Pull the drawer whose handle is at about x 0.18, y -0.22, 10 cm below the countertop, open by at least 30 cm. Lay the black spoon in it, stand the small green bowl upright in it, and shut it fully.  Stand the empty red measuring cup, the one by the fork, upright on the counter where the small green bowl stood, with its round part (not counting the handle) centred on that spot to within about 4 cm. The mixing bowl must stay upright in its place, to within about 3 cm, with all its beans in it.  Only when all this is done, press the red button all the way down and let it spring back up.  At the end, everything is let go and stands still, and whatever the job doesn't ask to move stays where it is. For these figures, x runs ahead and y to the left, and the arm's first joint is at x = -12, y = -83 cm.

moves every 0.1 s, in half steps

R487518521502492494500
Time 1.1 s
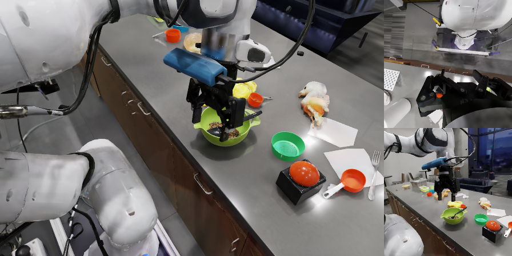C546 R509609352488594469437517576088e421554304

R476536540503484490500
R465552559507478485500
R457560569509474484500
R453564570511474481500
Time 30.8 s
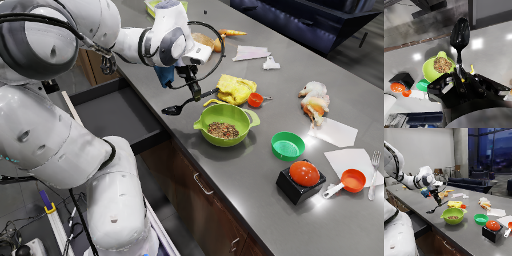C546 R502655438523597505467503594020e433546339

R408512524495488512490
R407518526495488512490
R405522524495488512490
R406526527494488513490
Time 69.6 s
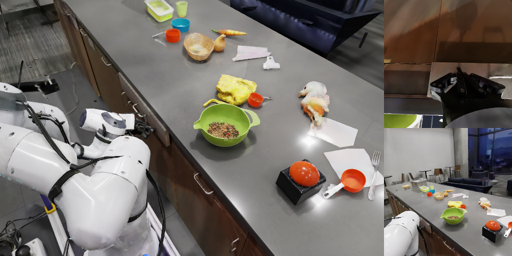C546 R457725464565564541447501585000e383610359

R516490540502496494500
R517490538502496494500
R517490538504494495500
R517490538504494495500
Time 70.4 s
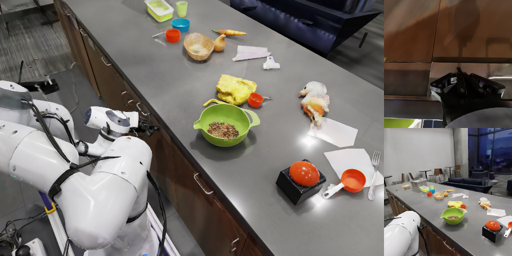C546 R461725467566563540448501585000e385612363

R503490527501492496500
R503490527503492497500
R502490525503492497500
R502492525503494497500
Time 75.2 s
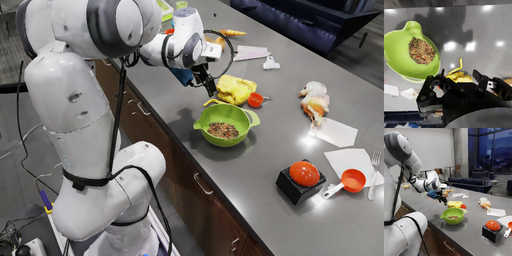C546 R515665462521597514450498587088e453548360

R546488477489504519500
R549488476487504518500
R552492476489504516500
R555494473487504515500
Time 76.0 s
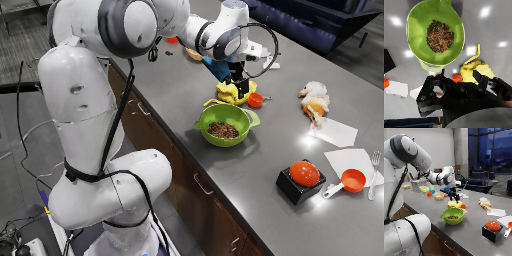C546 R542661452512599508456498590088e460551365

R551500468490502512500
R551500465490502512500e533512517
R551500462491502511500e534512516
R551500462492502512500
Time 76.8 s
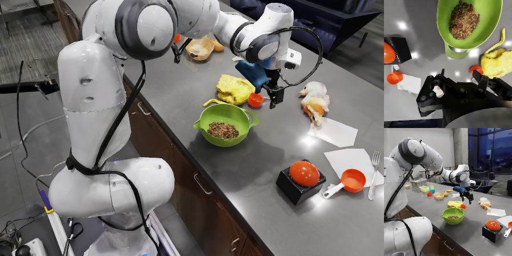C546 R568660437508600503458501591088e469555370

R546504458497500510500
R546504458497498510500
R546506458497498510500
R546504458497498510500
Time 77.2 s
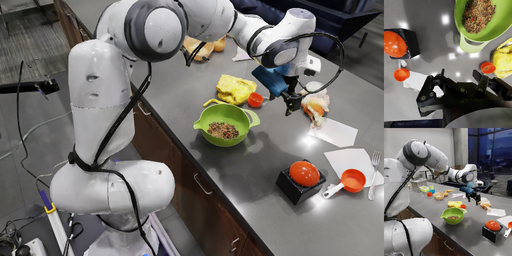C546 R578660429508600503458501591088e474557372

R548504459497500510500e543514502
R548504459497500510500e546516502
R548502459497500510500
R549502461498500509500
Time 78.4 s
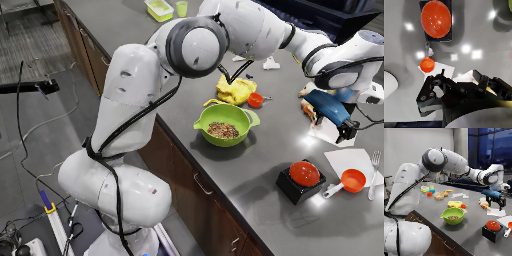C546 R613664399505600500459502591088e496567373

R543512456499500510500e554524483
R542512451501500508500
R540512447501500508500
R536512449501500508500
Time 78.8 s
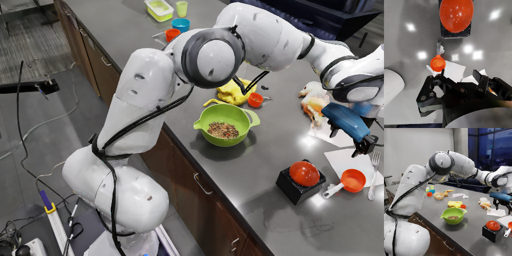C546 R622667387504600499459503591088e503571371

R531512455501500508500
R524512463501500508500
R518510473501500508500
R511506484502500507500
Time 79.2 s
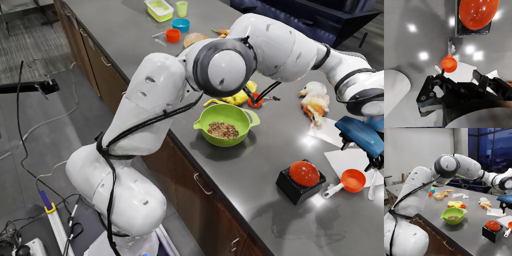C546 R628670377503600498459503591088e509575369

R507502492502500507500
R500496500502500507500
R496494505502500507500
R495494509502500507500
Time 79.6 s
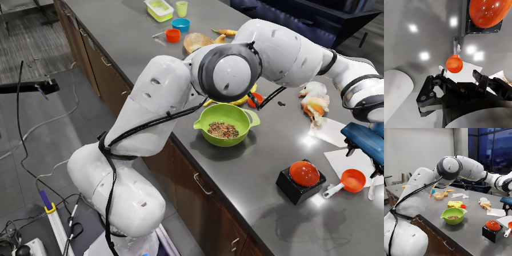C546 R631672373503600498458503591088e512577368

R494494510505500507500
R493494508505500507500
R493494508503502508500
R493494508502502507500
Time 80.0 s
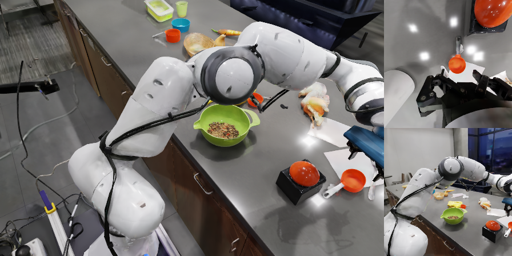C546 R632673371503600498458503591088e513578367

R491492513502502507500
R487490518503500505500
R486488522503500505500
R485488524503500505500
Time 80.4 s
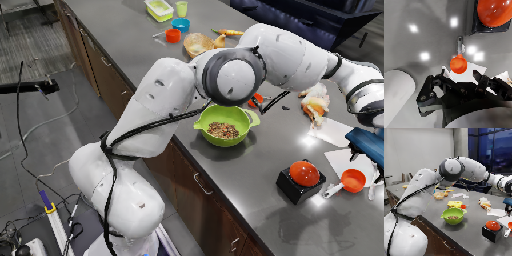C546 R633673370503600498458503591088e514579367

R485488524503502505500
R485488524503502505500
R486488520503502505500
R490490512
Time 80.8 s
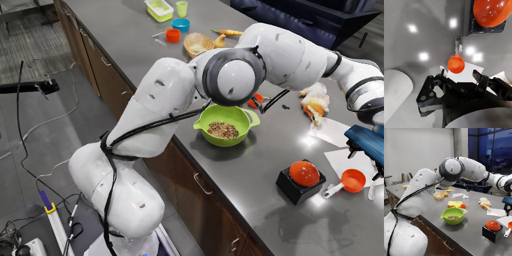C546 R631672372501600498457502590088e514579367

R492492506
R494494500
R496494499
R496496499
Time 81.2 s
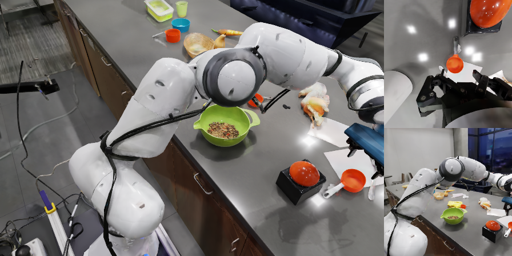C546 R631672373500600499459501591088e514579366

R496496499
R496498499
R497500497
R497502497
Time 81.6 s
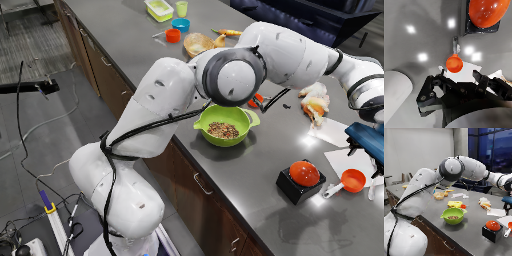C546 R631671373500600500459500591088e514578366

R495502496
R497502495
R497502495
R498502496
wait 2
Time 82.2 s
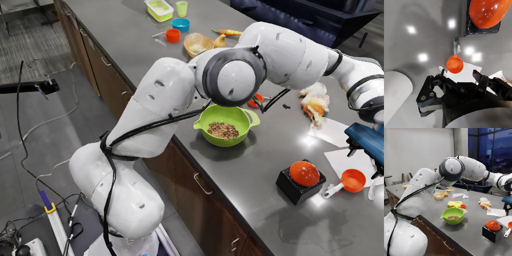C546 R631672373500600499459501591088e514578366

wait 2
R501526498500504500500
R504552495501508498500
R505568494501508498500
R512576495500506497500
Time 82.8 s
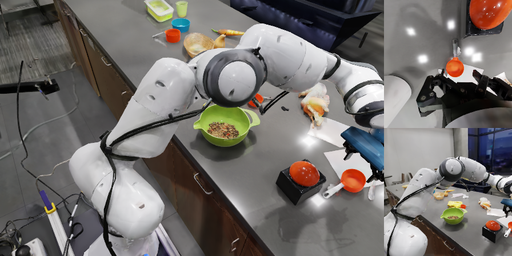C546 R629677372498600499461500592088e514579366

R517578496
R521576500
R521572503502502494500
R523568504502502494500
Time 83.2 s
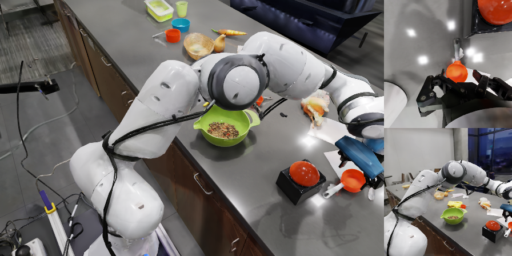C546 R629686372498600498462501592088e516582368

R523550501504502495500
R523532501504500495500
R523518501504500495500
R524512502504500495500
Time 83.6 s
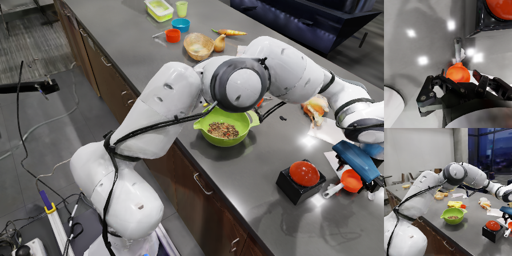C546 R628690371497600498462501593088e517584368

R523510504504500495460
R523510504504500495460
R521510503502498494460
R518510500501498496460
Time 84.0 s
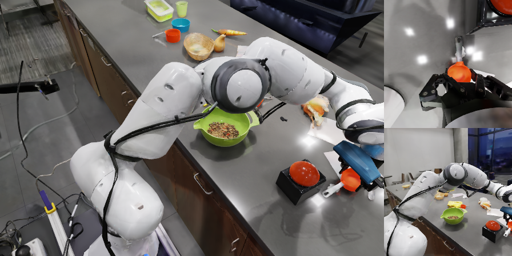C546 R630690372499600500463500593070e517584368

R511510499500498497460
R507508498498498499460
R503508497497498500460
R500508497
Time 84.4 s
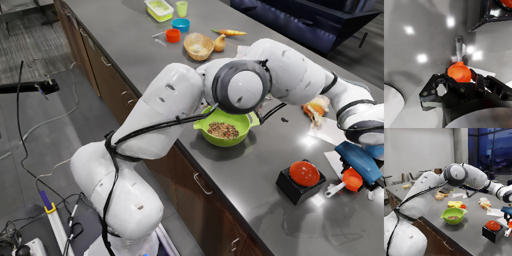C546 R632690372500600500462500593070e517585368

R498508496
R497508497
R495508496
R495462496
R494418498
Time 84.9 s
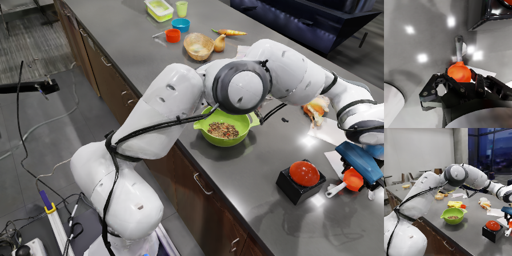C546 R633689372501600500462501592070e517585368

R494376498
R486342501e469430468
R477350502e468428467
R472372499
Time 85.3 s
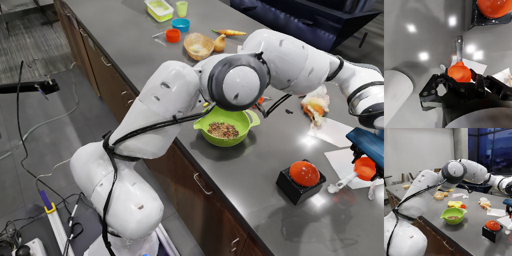C546 R635676372502600499460502592069e516582366

R471414497500504506490
R474450491499506507490
R475472489498506506490
R475480489498506506490
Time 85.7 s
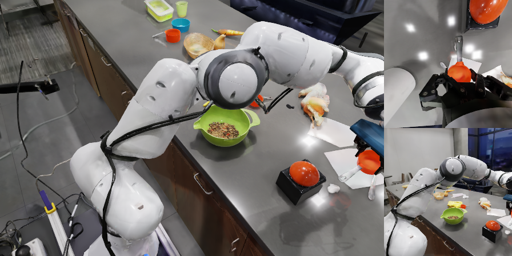C546 R634668373502600501460500592069e515578365

R477478490496504505490
R477478490496504505490
R478478495499504504490
R482480500
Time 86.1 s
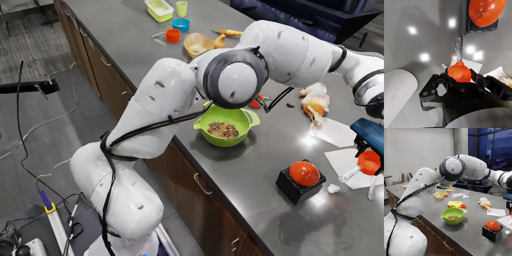C546 R633666372501600498462502592069e514577364

R485486503
R489496501
R493502499
R497506497
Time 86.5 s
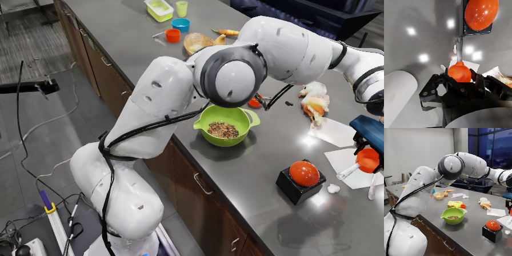C546 R631664372500600500462500593069e513575363

R501506498
R504504498
R506502500
R507500501
R507500501
R507500501
R507500501
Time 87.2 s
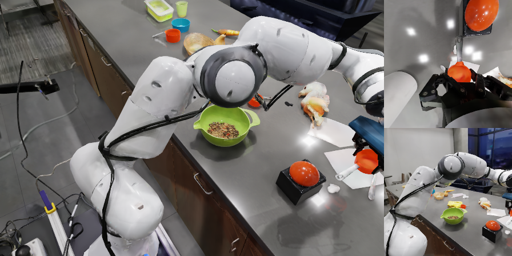C546 R631665372500600500462500593069e513575363

R506500500
R504500501
hold
hold
R495502530500492500490
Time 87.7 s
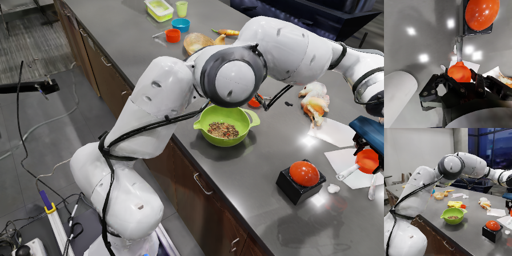C546 R631665372500600500462500593069e513575364

R487500558500486500490
R482498582500482500490
R475496594497478500490
R470494593497476500490
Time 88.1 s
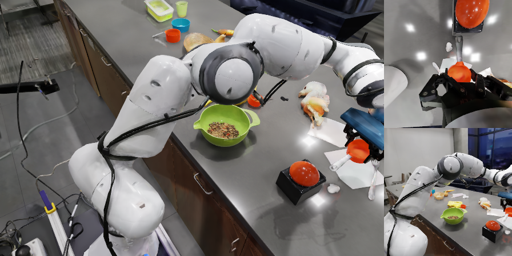C546 R628665384500600500455500589069e511575366

R469494589497476500490
R459494581498476499490
R452494575500474500490
R438494566500474500490
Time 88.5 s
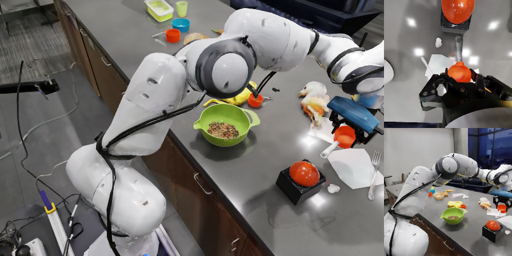C546 R623665398501600499444501583069e508575370

R426496558500474500490
R410498544502474501490
R398498533502474501490e436432479
R391498525503474503490e435428471
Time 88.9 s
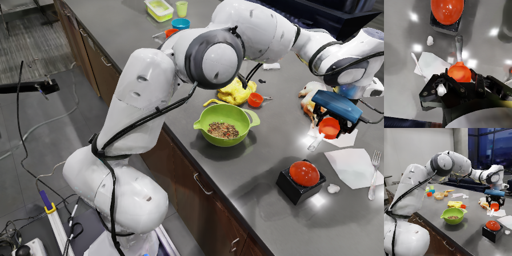C546 R613665407502600498434503575069e501570372

R386498513503474503490
R381498504503474503490
R379500497503476503490
R383514492505478504490
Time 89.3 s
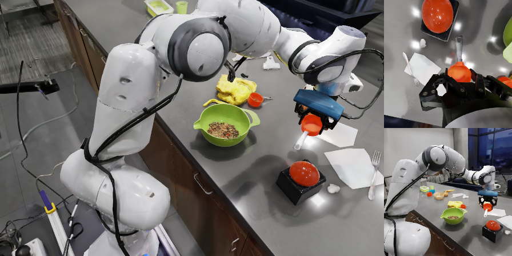C546 R599666410502600498425503567069e493562368

R391528489505482504490
R419554484503488503490
R445576482503492503490
R467584480
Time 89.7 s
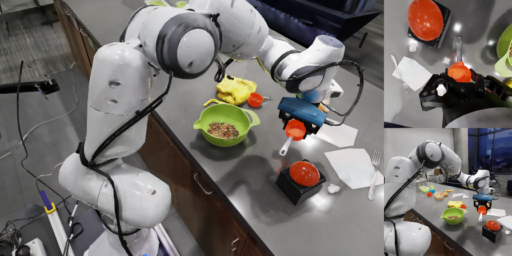C546 R588673409501600499421501562069e488558366

R480568483
R491560489
R498554493
R501552496
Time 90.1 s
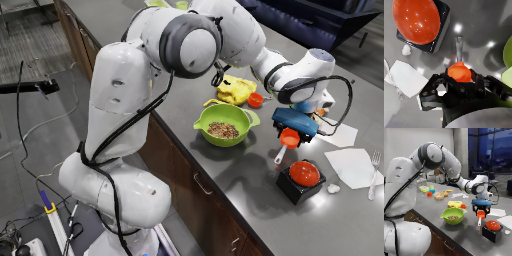C546 R586681408501600498420502560069e489559367

R502548494
R502538494
R504532495
R503528497
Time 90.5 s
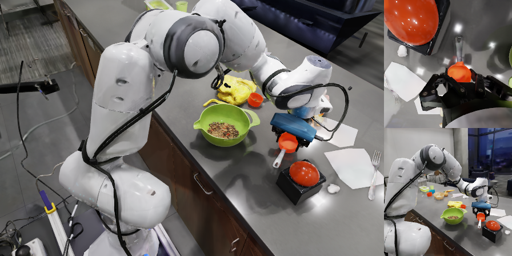C546 R586686407501600498420502560069e490561369

R503528497
R503528497
R502530494
R502526494
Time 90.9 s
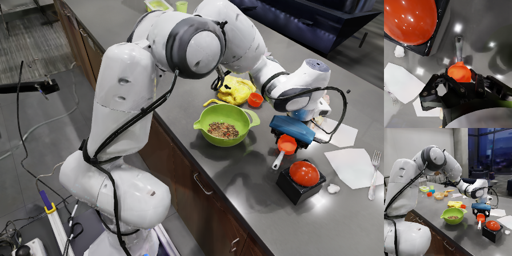C546 R586688407501600498420502560069e491562370

R502522494
R504518495
R503514497
R503512497
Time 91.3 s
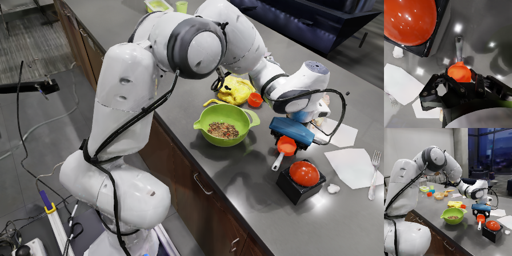C546 R586690407501600498420502560069e491562370

R503510497
R503510497
R504510495
R503508497
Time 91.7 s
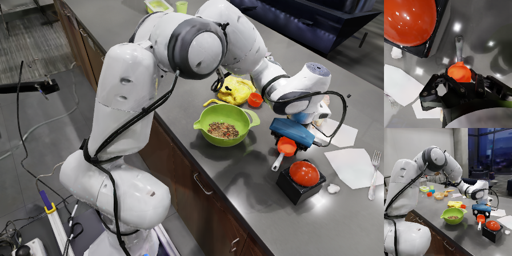C546 R586690407500600500421500561069e492562370

R503506497500500500519
R500506497498500499519e507500495
R500506497497500500519
R500504497497500500512
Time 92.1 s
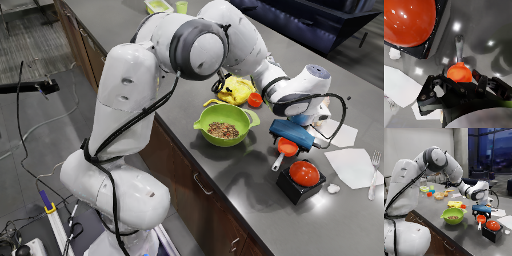C546 R586692407500600501421499561087e492563370

hold
R503492500
R502490501
R500490503
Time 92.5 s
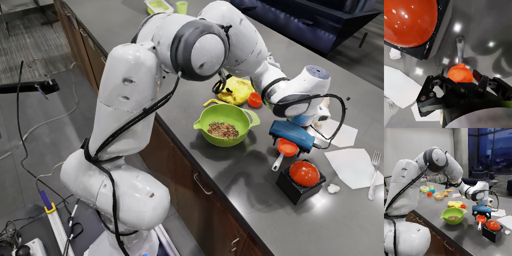C546 R586692406500600499420501560088e493563370

R500490503
R500492503
R499494502
R497494500
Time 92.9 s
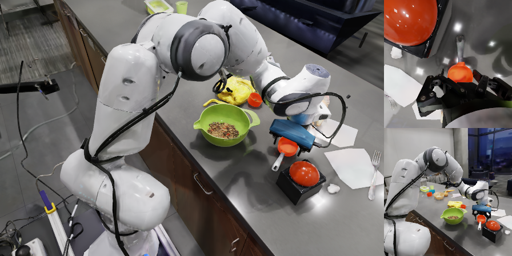C546 R587692407501600499421501561088e493563370

R496496499
R496498499
R496500499
R494502498
R494502498
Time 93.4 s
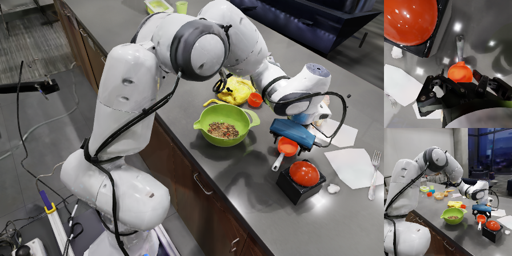C546 R587691407501600499421501561088e492563370

R496502499
R497502497
hold
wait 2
R498456499
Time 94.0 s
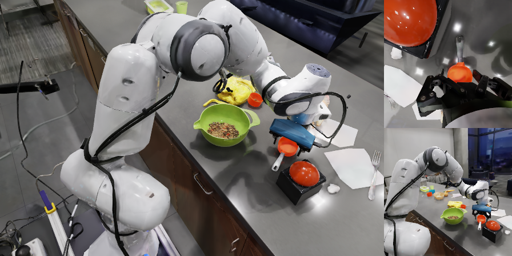C546 R586691407500600499421501561088e492562369

R498410499
R499386492
R499376486
R497374463503500500460
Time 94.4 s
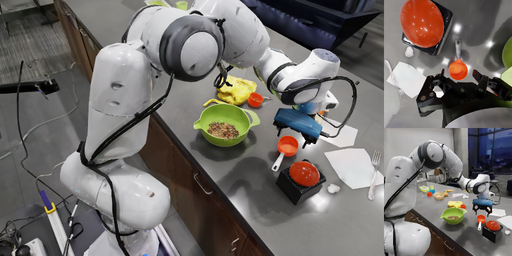C546 R587677405500600499421500561087e489557363

R496378444501500498460
R493396434500500500460
R489414430500502500460
R484440426502500501460
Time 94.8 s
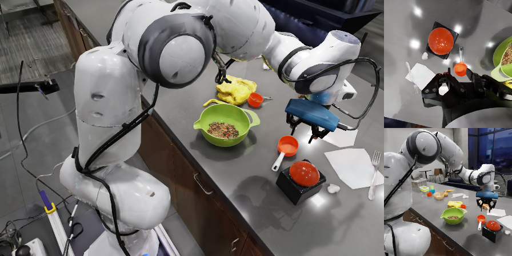C546 R588660394500600499421501561049e485550352

R484458423502500501460
R484476420502500501460
R484488426503498500465
R488496434503496500476
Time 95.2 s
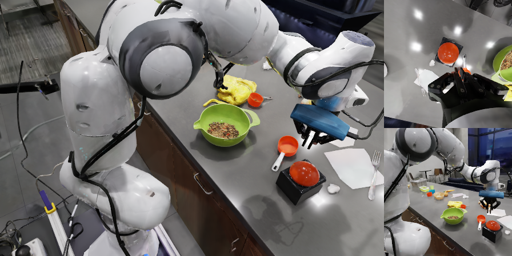C546 R587655382500600498422501563009e482547344

R490500447503496500486
R494502458503494500500
R497502476503494497500
R500502482503494497500
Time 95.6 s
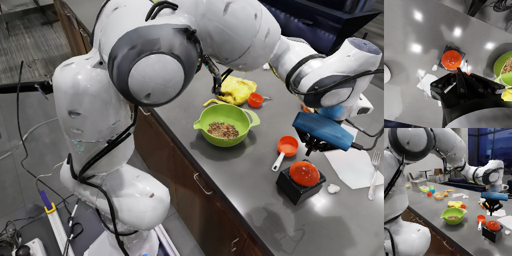C546 R586655375499600498422500563000e480546340

R502502483503494497500
R504502483503494497500
R506502481503496497500
R506502481503496497500
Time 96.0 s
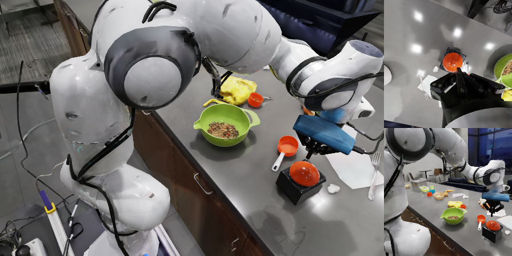C546 R585655372498600498422500563000e480546339

R506502481503494497500
R505502485504494495500
R505502491504494495500
R505502497504494495500
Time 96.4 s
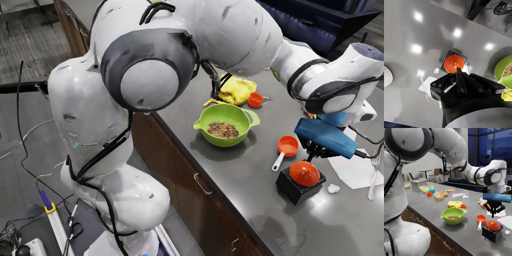C546 R585655370498600498422499563000e480545337

R507502501502494494500
R507502501502496494500
R509502502502496494500
R506502502
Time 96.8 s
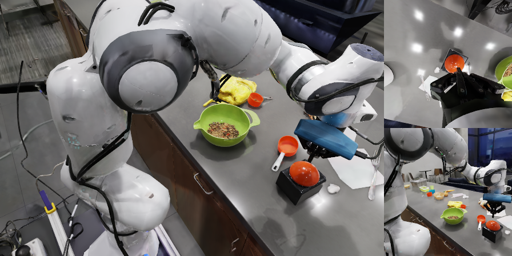C546 R586655369500600499422500562000e479545337

hold
hold
hold
hold
